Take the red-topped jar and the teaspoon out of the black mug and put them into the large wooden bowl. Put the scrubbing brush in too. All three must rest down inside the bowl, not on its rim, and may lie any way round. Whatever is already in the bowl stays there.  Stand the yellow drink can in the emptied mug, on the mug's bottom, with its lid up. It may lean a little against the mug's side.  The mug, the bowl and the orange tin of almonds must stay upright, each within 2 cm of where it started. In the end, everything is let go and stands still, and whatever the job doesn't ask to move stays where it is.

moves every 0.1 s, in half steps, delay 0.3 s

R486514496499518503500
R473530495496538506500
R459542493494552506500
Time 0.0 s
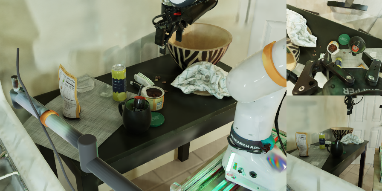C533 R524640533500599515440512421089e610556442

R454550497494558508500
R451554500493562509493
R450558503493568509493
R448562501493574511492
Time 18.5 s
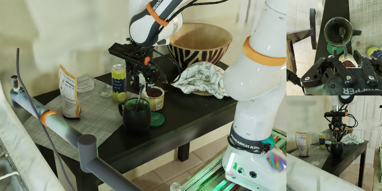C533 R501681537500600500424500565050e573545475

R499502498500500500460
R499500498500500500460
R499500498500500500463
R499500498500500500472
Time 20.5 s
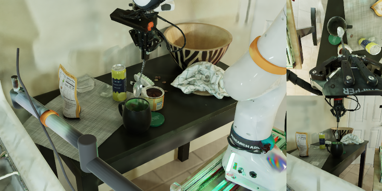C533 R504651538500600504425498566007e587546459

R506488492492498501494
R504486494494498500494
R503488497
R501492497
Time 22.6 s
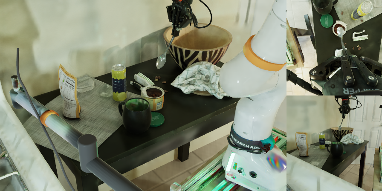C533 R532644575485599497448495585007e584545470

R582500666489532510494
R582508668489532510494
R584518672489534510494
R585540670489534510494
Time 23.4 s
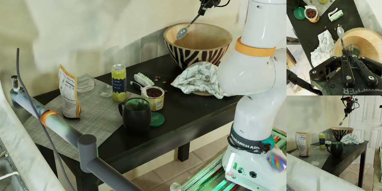C533 R563642622467594499486496599007e579552506

R548670608489532510494
R538668591490532508494
R531660582492530507494
R522628569495524504494
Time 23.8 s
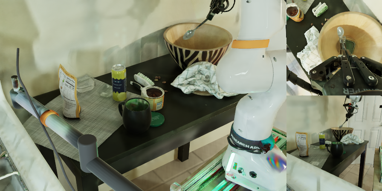C533 R573659639459591500502501600007e579564525

R514602557498518501494
R504580543499512498494
R499568532501510497494
R496566525501508497494
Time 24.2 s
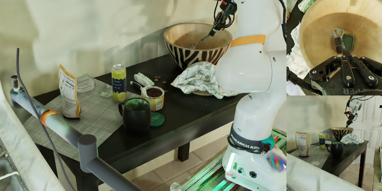C533 R578677646455589501512505599007e581574536

R498568520501506497494
R499558515501506496494
R500548513
R498536513501504497534
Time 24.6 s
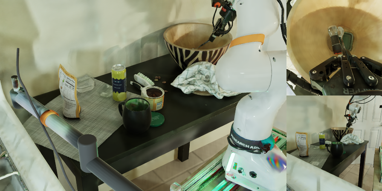C533 R578685649455589502515505599007e581579540

R498526513501504497534
R498524513501504497531
R498524513501504497522
R498526511501504497514
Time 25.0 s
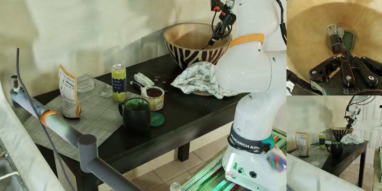C533 R578688649455589502515506599014e581581541

R500524511501504497505
R501518508
R502508506
R501500502
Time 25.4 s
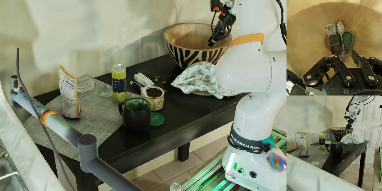C533 R578690650455589502516505599041e581582541

R500496500
R500494500
R499496498
R499498496
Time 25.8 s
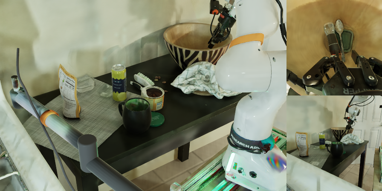C533 R578692651456590503517505598041e581583542

R501498496
R501498496
R501498496
R501498496
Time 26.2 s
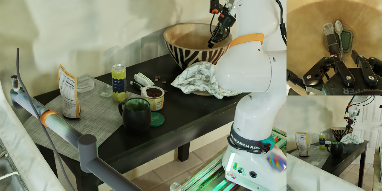C533 R578691651456590503517505598041e581583542

R501498496
R501498496
R501498496
R501498496
R501498496
R501498496
R499498496
R499500496
R499500496
R499500496
R499500496
R499500496
R499500496
R499500496
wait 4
R485488488501492497500
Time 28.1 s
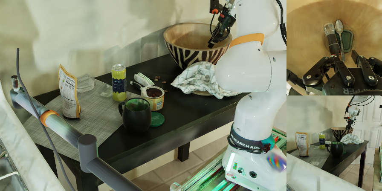C533 R578691651456590503517505598041e581583542

R471476476502486495500
R437452454506474492506
R411430434509462488506
R390418416511454488510
R381414402514450485505
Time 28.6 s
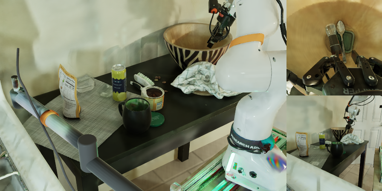C533 R576690649457590502514505599041e580581540

R376422393516448484509
R377434391516448484505
R376450387516446486509
R376462389516446486505
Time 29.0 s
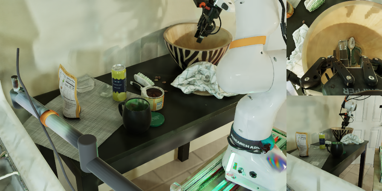C533 R559678638464593495492502600053e574570531

R377478391516446486509
R376488393518448485505
R375500398518448485509
R374508400517448488505
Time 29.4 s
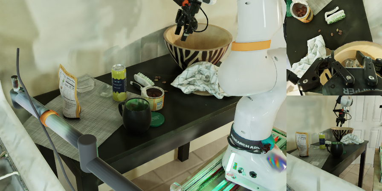C533 R537670621473596491465499594063e568559517

R375512402517448488510
R373512404516448486506
R372512407516450486509
R369510410514452487505
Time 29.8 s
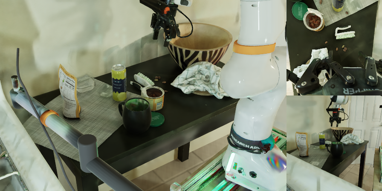C533 R516670604484598491440497580073e564554507

R371510416515454488508
R375510423513456489500
R400508444512464492505
R421508462511472494500
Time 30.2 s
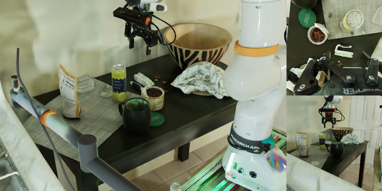C533 R495671586494600494420499560083e560553502

R452508491508484497500
R475508513504494501500
R485508524
R488508527
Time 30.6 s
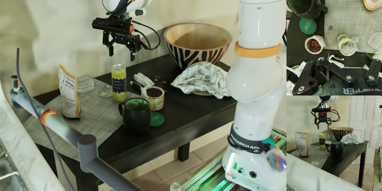C533 R480672573501600499409501542089e556553498

R488508527
R488508527
R490508525
R492506520
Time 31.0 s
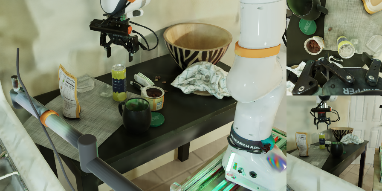C533 R479672572501600499409501542089e555553498

R494502513
R496500506
R496498501
R499498496
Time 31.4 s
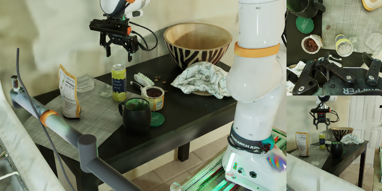C533 R479673575500600500409500542089e554554499

R501498496
R501498496
R502498495
R502498495
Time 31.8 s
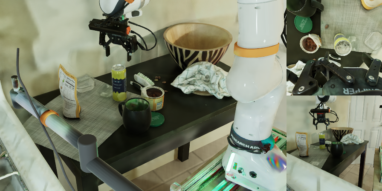C533 R478673576500600500409500542089e554554500

R502498495
R502498495
R502498495
R502498495
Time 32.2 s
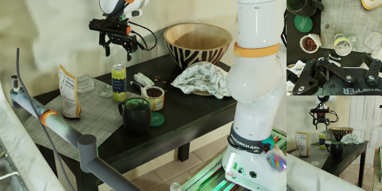C533 R478673576500600500409500542089e554554500

R502498495
R502498495
R502498495
R502498495
R502498495
R503498497
R503498497
R503500497
R503500497
R503500497
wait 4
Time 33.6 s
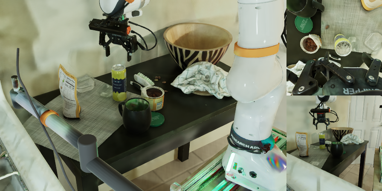C533 R478673576500600500409500542089e554554500

hold
R498516501
R497532499
R497550499
R492564503
R488568508
R486566513
R486558515
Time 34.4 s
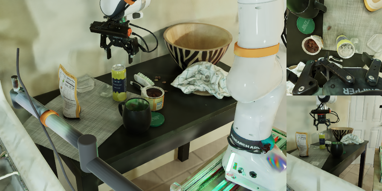C533 R480676574501600498409502542089e553555500

R486552515
R486538513
R486528513
R486518513
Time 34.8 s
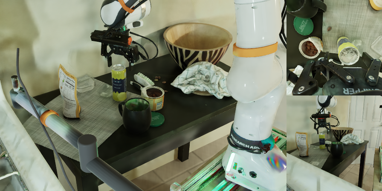C533 R480683573502600498409502542089e551556502

R486514513504500505500
R486512513504500505460
R486512513504500505460
R489512510503500503460
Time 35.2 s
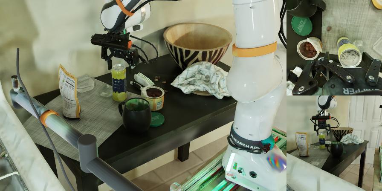C533 R480686574502600498409502542089e550557503

R492512507503500501460
R495488504502500499460
R497462503500500500460
R497430503500500500460
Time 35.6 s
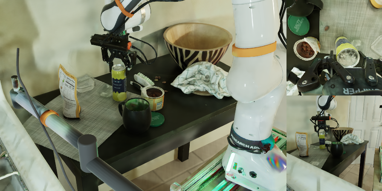C533 R478687575500600500409500542063e550558504

R499396503500500500460
R500386500
R503386497
R506416494
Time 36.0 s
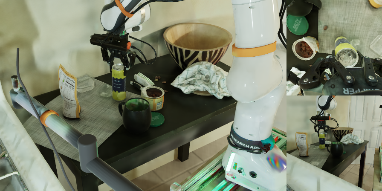C533 R478686576499600500409499542058e550557503

R508444493
R508466493
R506476494
R506478494
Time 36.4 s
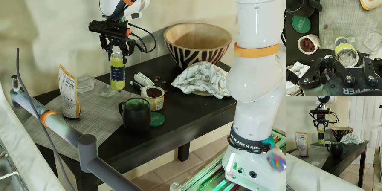C533 R477673576498600501409498542058e554554500

R503476497
R502478499
R500486500
R500494500
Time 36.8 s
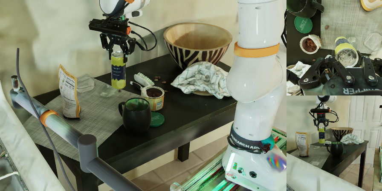C533 R478672575500600500409500542058e554554499

hold
R500504500
R501506502
R501504502
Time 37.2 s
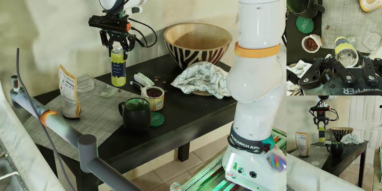C533 R478670575500600500409500542058e555553499

R501504502
R500504500
R500504500
R500504500
R500504500
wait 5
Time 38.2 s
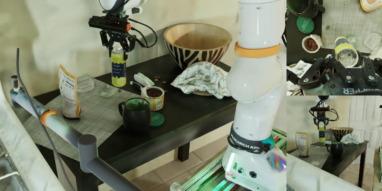C533 R478670575500600499409500542058e555553499

R505488483502490499490
R512476466502480499490
R529452426500460500490
R546430391500446500490
R564418357500434500490
R575414334502428499490
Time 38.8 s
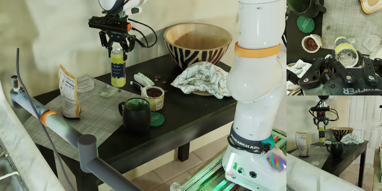C533 R478670573500600499407500537058e556553497

R576430342502434499490
R574448360502442499490
R564468391503454501490
R553480416503464501490
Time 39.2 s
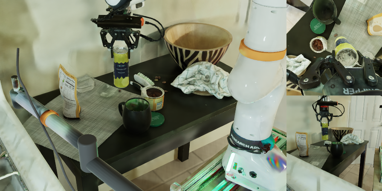C533 R482660556500600499400501505058e566547486

R551482410501460502490
R552480395500454500490
R546478401500458500490
R542474413501464502490
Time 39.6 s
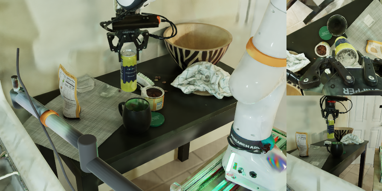C533 R490655539501600499402501478058e580544473

R530492445501478504490
R521512469501488504490
R514532485
R506546494
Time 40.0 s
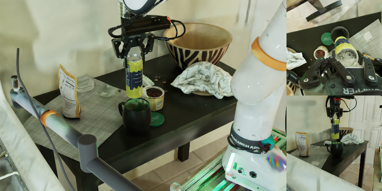C533 R495653527502600499409501459058e588545467

R497554497
R494560500
R492578501
R490594501
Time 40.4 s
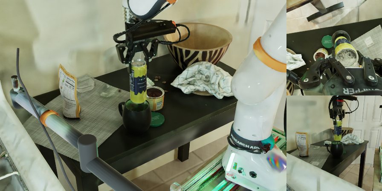C533 R498657525502600499410502457058e590545466

R490604501
R492606501
R492588503
R491568503
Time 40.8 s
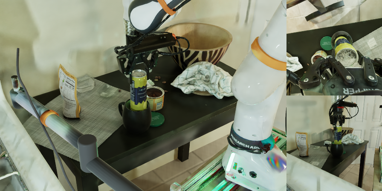C533 R498669525502600499410501457058e584545470

R491550505
R491538505
R493526505
R495516504
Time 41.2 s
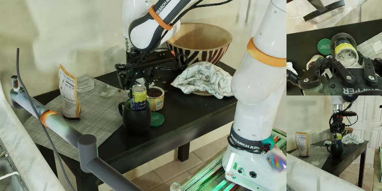C533 R498681525502600498410501457058e577544474

R495508504
R496502506
R496500506503502503531
R499500503503502501531
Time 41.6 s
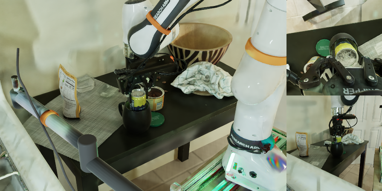C533 R497685525502600498410501457058e574545477

R501502502503502501531
R504502499500502500523
R506502498500502500514
R505504496500502500506
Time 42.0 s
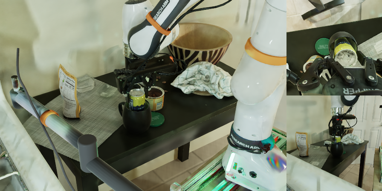C533 R496684525501600499410500457070e573545477

R505502496
R503502497
hold
hold
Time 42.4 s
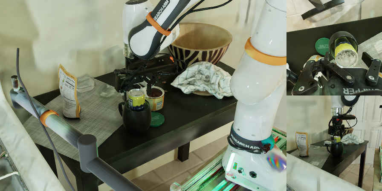C533 R497685525501600500410500457088e573545477

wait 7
R498480501
R498460501
R497440503
R498428505497498497500
R500440525497496497500
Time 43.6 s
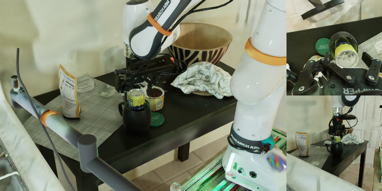C533 R497684525500600500410500457088e574545476

R499458545497492497500
R505478587496488495500
R509494622494484494500
R512502655495482493500
